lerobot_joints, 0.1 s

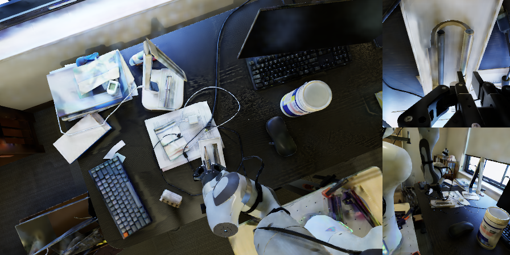R joints 59 28 -21 -134 -87 166 140, 416 297 41, 48 -11 -87, 21 98 -1, 18. Camera 498 333 1048, 8 -3 -100, -39 -92 0
{"j1.pos": 59.2, "j2.pos": 28.0, "j3.pos": -21.4, "j4.pos": -134.5, "j5.pos": -87.2, "j6.pos": 165.6, "j7.pos": 139.8, "grip.pos": 21}

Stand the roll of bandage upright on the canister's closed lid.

{"j1.pos": 57.3, "j2.pos": 18.0, "j3.pos": -18.4, "j4.pos": -140.0, "j5.pos": -69.7, "j6.pos": 163.8, "j7.pos": 115.7, "grip.pos": 20}
